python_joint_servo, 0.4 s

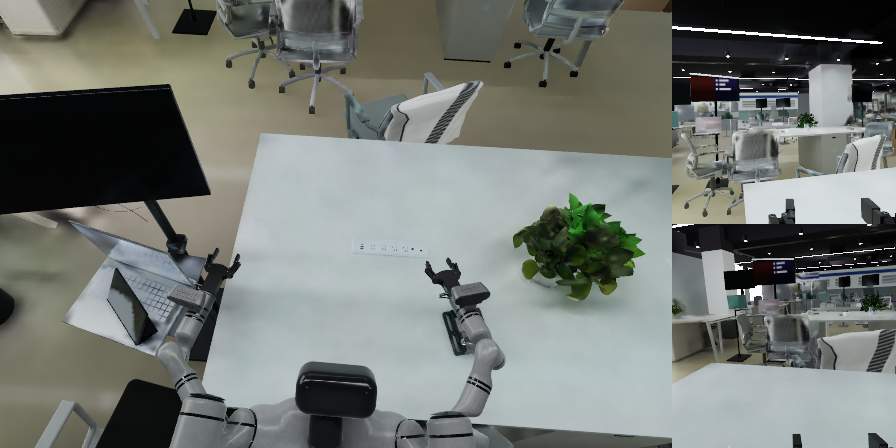R joints 10 116 -56 -86 -109 -51 122, 519 -316 232, 93 27 -26, 27 -96 -3, 64. L joints -5 -124 47 77 83 52 -86, 493 342 242, 98 -21 -1, -21 -98 -3, 64. Camera -88 -4 1321, 56 1 -83, 6 -100 3
right.servo_j([0.181, 2.020, -0.985, -1.502, -1.906, -0.893, 2.123])
right.gripper.move(0.064)
left.servo_j([-0.090, -2.173, 0.820, 1.345, 1.457, 0.915, -1.503])
left.gripper.move(0.064)

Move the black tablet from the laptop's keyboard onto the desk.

left.servo_j([0.130, -2.260, 0.938, 1.315, 1.026, 0.904, -1.124])
